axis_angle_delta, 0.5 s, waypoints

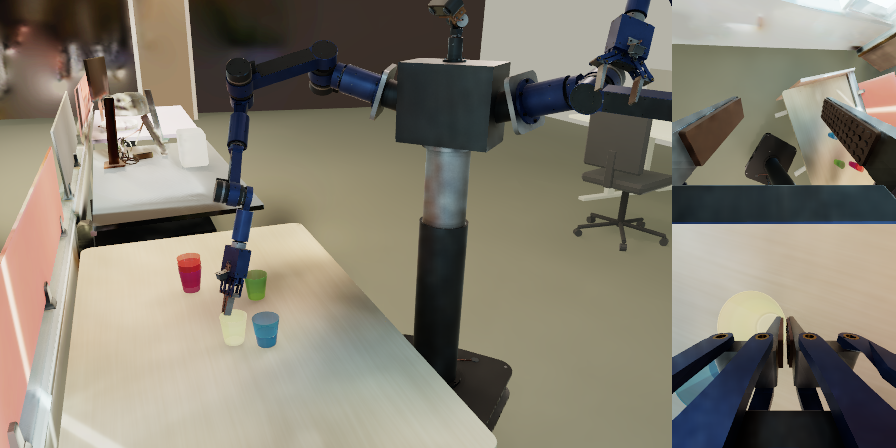R 573 -414 86, 36 0 -93, -35 -93 -13, 3. L 287 481 713, 57 -2 -82, 47 -81 35, 75. Base. Head -47 46. Camera 1718 604 893, -81 -47 -34, -50 87 0

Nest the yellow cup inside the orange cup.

right position: -0.2 0.1 1.7; rotation: -0.73 0.63 0.26 0.4; gripper: 0.0
left position: 0.0 0.0 0.0; rotation: 0.31 0.58 -0.75 0.1
base: 0.0 0.0 0.0
head: 0.1 0.0
